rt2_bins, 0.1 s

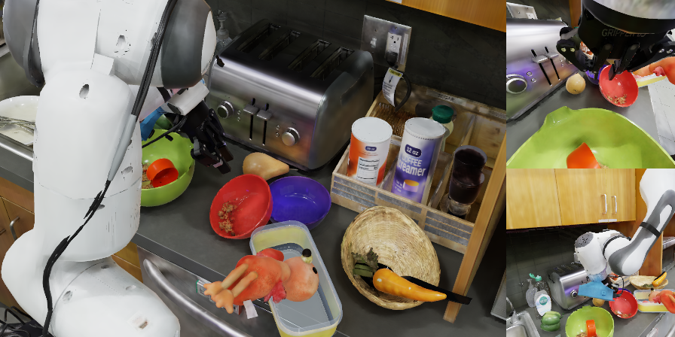R 439 263 116, 32 -39 -86, -75 -66 2, 30. Camera -175 -479 978, 50 54 -68, 73 -68 0

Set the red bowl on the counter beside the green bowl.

0 128 128 128 128 128 128 166
